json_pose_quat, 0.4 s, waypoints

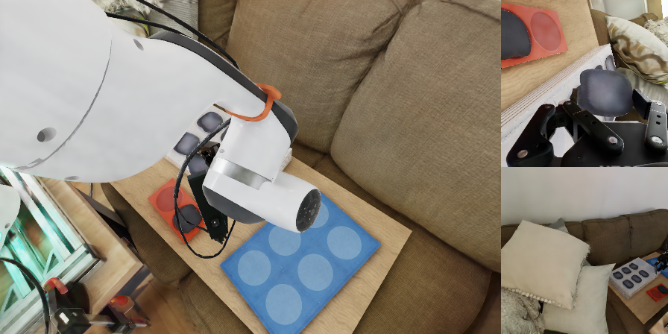R 388 -162 341, -6 87 -50, 29 49 82, 74. Camera 278 -518 880, 30 42 -86, 70 -71 -11
{"arm": {"position": [0.388, -0.162, 0.341], "rotation": [0.100, -0.111, -0.858, -0.492], "gripper": 0.074}}

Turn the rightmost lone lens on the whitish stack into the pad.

{"arm": {"position": [0.345, -0.129, 0.351], "rotation": [-0.007, 0.064, -0.869, -0.490], "gripper": 0.034}}
